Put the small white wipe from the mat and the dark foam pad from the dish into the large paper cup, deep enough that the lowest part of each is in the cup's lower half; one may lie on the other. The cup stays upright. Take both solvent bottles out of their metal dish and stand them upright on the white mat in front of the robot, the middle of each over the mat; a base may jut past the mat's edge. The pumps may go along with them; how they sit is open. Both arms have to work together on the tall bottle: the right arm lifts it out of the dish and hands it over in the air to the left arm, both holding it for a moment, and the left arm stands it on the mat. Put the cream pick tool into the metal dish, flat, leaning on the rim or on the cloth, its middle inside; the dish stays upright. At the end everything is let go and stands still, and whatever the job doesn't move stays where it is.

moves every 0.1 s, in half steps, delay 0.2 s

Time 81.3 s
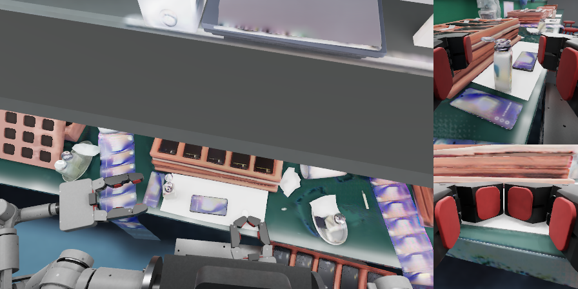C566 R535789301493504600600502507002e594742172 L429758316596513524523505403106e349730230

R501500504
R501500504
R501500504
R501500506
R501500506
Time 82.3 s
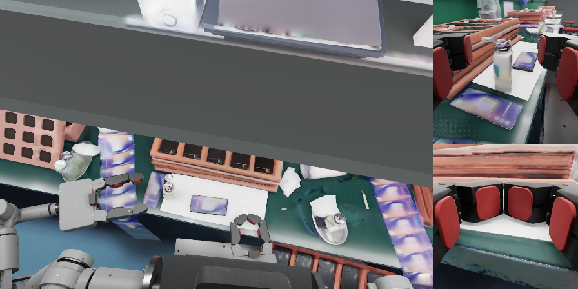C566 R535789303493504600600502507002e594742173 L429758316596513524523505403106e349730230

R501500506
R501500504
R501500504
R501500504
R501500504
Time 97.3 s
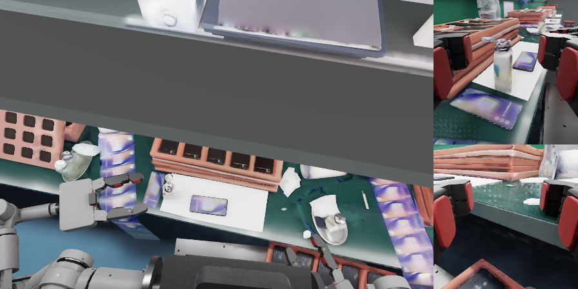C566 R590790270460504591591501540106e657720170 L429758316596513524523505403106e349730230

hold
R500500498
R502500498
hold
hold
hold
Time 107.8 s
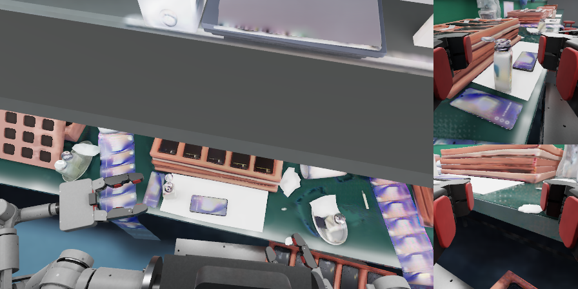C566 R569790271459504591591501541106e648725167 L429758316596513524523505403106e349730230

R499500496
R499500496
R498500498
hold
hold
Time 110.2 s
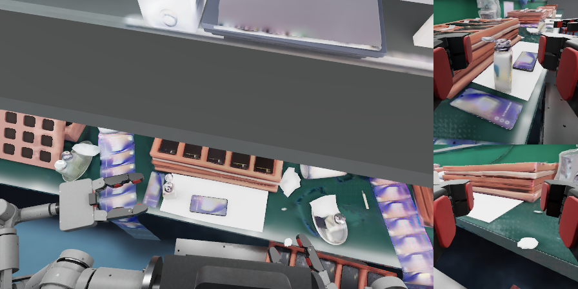C566 R570771269467507594593520531106e650712161 L429758316596513524523505403106e349730230

R518544456449566592500e405496455
R509538463468546560500e435494471
R502516484487520524500e471498488
R503504496497504506500
hold
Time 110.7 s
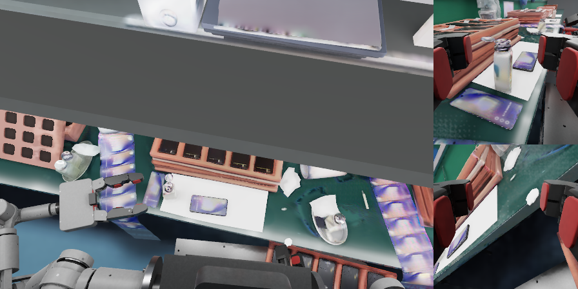C566 R573779261500530595561576476106e633712152 L429758316596513524523505403106e349730230

hold
hold
R501506506495508509500e487494494
R501520520481528536500e456482482
R504532533471550565500e425466472
R506536533471560579500e409456470
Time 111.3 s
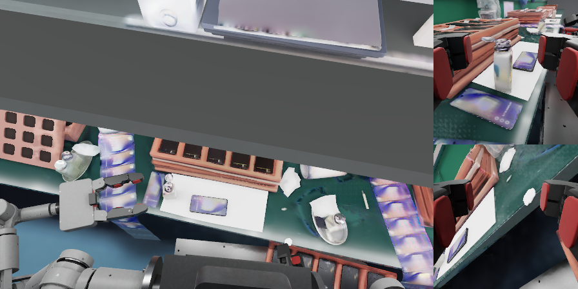C566 R574780264505535593550580467106e628710150 L429758316596513524523505403106e349730230

R506526529476558575500e414452477
R503514521485540551500e441466486
R501504508495516520500e474488497
hold
hold
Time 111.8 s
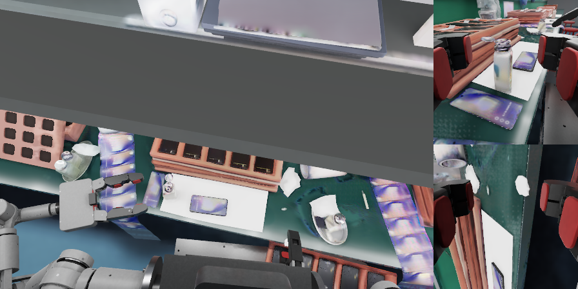C566 R575785270516556581487583445106e613702145 L429758316596513524523505403106e349730230

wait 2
R502502502
R502502502
R502502502
R501502504
R503502504
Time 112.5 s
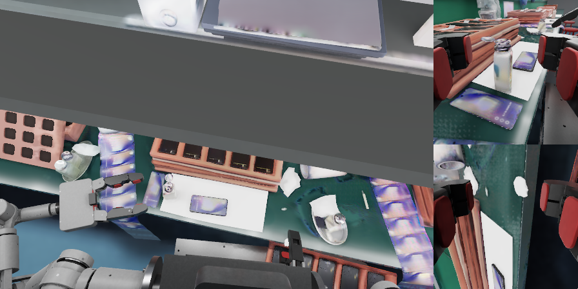C566 R575786270516557581487582445106e613702145 L429758316596513524523505403106e349730230

R503502504
R504502503
R502502502
R502502502
R503500504
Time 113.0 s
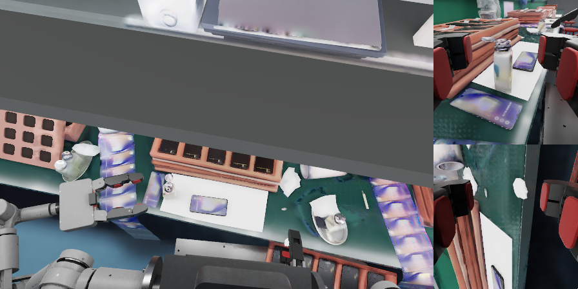C566 R576786271516557581487582445106e613702145 L429758316596513524523505403106e349730230

R503500504
R501502504
R502502502
R504502503
R503502504e492494499
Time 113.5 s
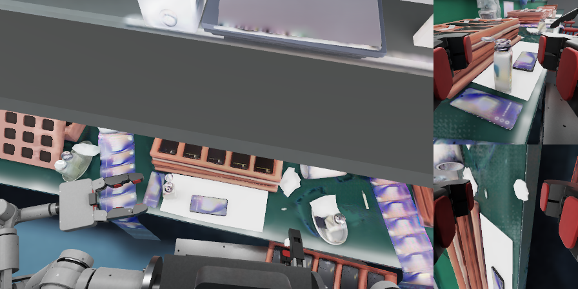C566 R577787272516557581487582445106e613702145 L429758316596513524523505403106e349730230

R503502504e490494499
R501502504
hold
R502500502
R501500504
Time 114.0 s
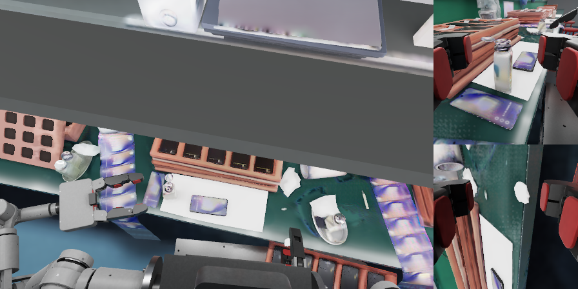C566 R577787273516557581488582445106e612702145 L429758316596513524523505403106e349730230

R501500504
R501500504
hold
R501500504
R501500504
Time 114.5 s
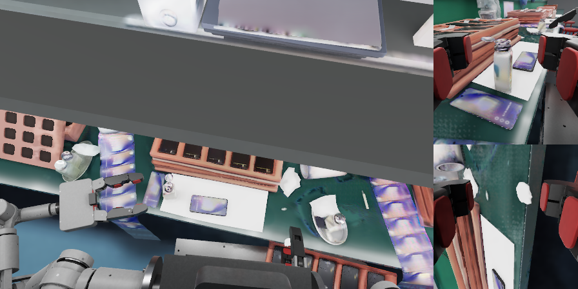C566 R578787274516557581487582445106e612702145 L429758316596513524523505403106e349730230

R499500504
R499500504
R501500504
R501500504
R501500504
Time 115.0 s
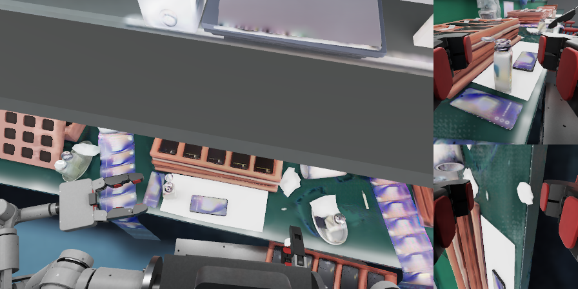C566 R578787275516557581487582445106e612702145 L429758316596513524523505403106e349730230

R499500504
R501500504
R501500504
R501500504
R499500504
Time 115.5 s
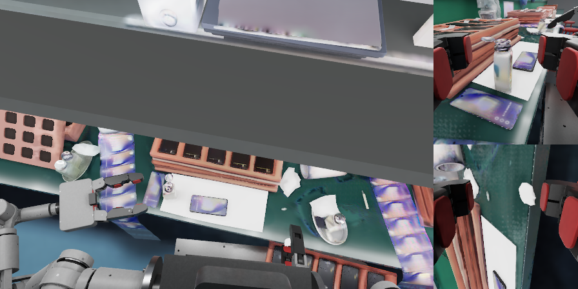C566 R578787276516557581487582445106e611702145 L429758316596513524523505403106e349730230

R499500504
R501500504
R500500500
hold
hold
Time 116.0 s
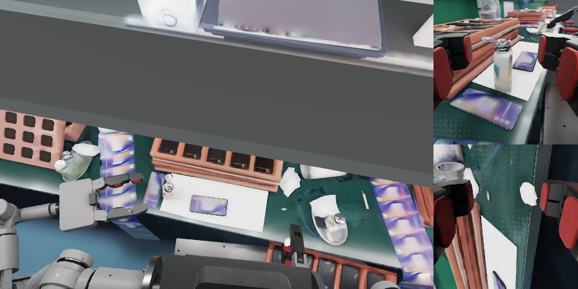C566 R578787276516557581488582444106e611702146 L429758316596513524523505403106e349730230

hold
R499504490
R496508481
R496516483500500500479
R496522485500500500479
R496522485500500500505
R498520486500500500488
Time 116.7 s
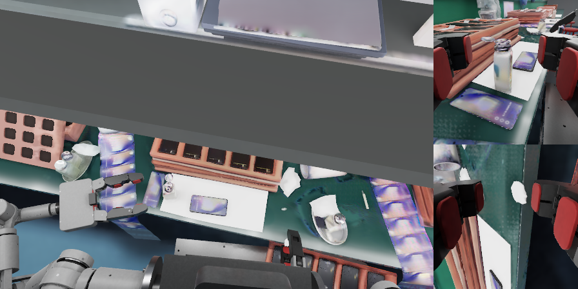C566 R577791273516557580487582444077e612703146 L429758316596513524523505403106e349730230

R498522486500500500475
R497516492500500500513
R499510496500500500489
R498508498500500500482
R498506498500500500505
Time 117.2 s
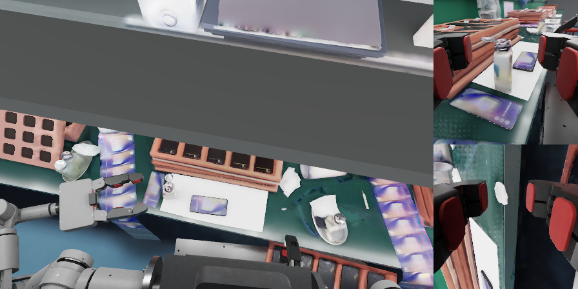C566 R577795270516557581487582444026e612706147 L429758316596513524523505403106e349730230

R500502500500500500484
R500500500500500500489
hold
R500500500500500500515
hold
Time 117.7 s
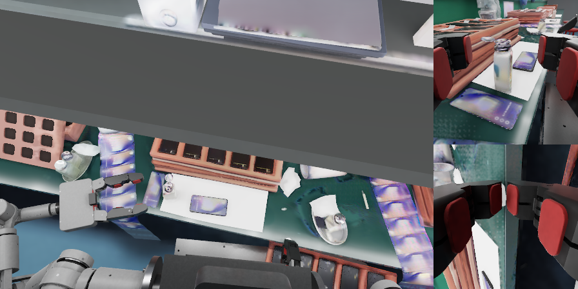C566 R577795271516557581487582445032e612706147 L429758316596513524523505403106e349730230

R500500498500500500491
R500500500500500500495
hold
hold
R500500498500500500493
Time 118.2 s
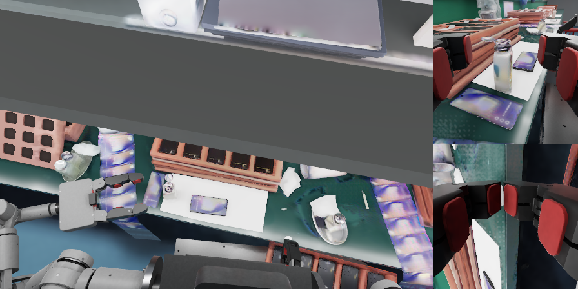C566 R577795271516557581487582445019e612706147 L429758316596513524523505403106e349730230

hold
hold
hold
hold
hold
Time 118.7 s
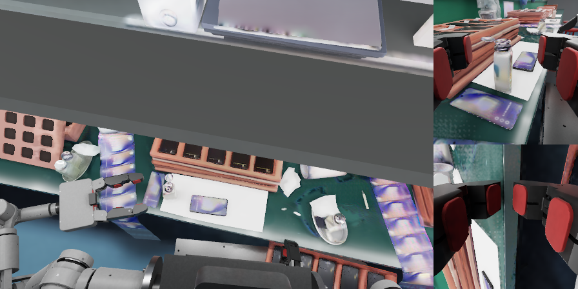C566 R577795270516557581487582445011e612706147 L429758316596513524523505403106e349730230

R500500500500500500495
R500500500500500500495
hold
hold
hold
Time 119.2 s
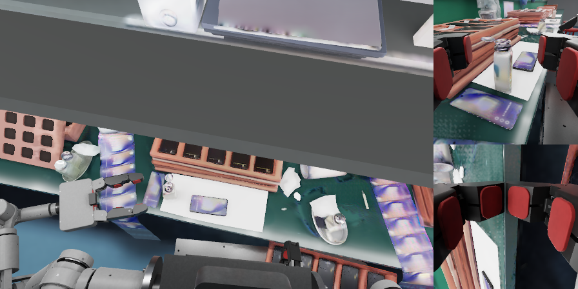C566 R577795270516557581487582445002e613706147 L429758316596513524523505403106e349730230

hold
R500484500
R500468500
R502454512508500497499
R505442523515500496499
R508440543523500495499
R512442560527500495499
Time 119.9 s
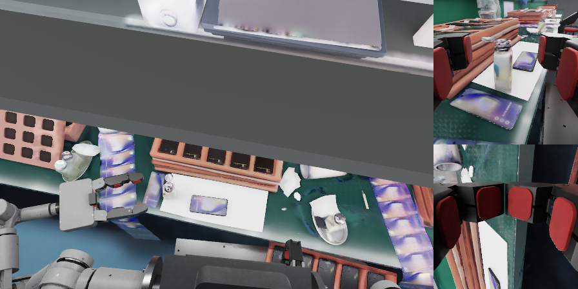C566 R577787272517553583489585449002e613706147 L429758316596513524523505403106e349730230

R510462550519500496499
R506480531512500498499
R505488523508500499499
R505488523506500499499
R504490519506500499499
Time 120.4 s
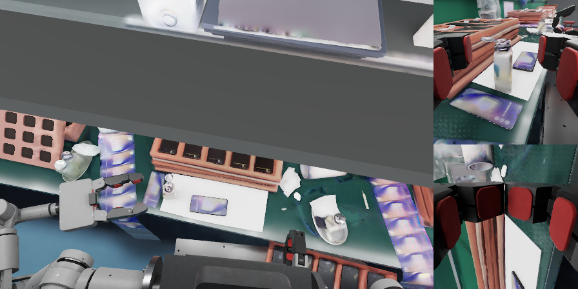C566 R579778283518539590491592462002e614712149 L429758316596513524523505403106e349730230

R502492516506500499499
R502492516506500499499
R504492515
R502494512504500499499
R503476521512500498499
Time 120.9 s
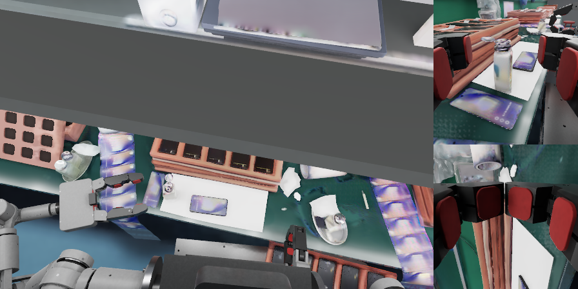C566 R580776287518534592491594467002e615717151 L429758316596513524523505403106e349730230

R506458531521500497499
R505470523514500498499
R501492506
hold
hold
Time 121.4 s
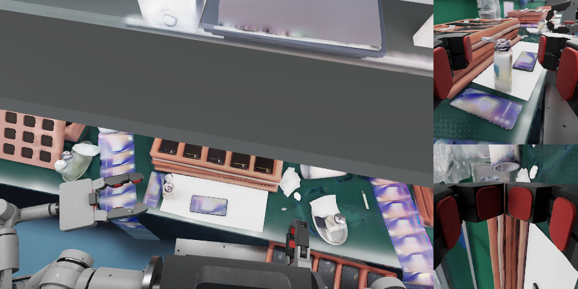C566 R581770293519524595494597477002e615721153 L429758316596513524523505403106e349730230

R500500500500500500514
R500500500500500500505
hold
hold
hold
R500500500500500500505
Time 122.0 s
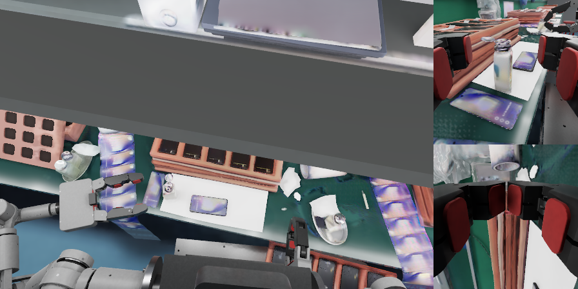C566 R581770293519524595494597477002e615721153 L429758316596513524523505403106e349730230

R500500500500500500505
hold
hold
hold
hold
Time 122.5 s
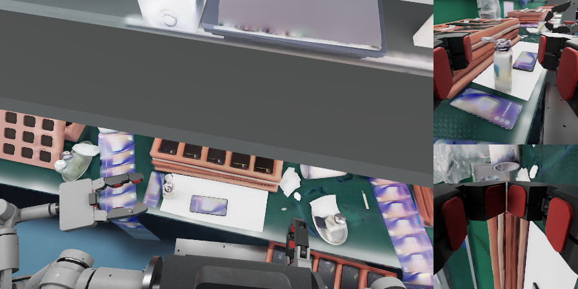C566 R581769293519524595494597477002e615721153 L429758316596513524523505403106e349730230

hold
R500500500500500500505
hold
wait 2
R502500500500500500505
hold
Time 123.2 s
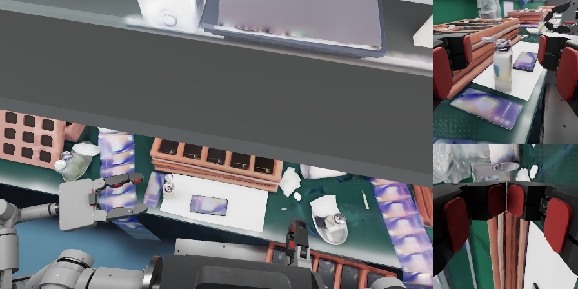C566 R581769292519524595494597477003e615721153 L429758316596513524523505403106e349730230

hold
hold
hold
hold
hold
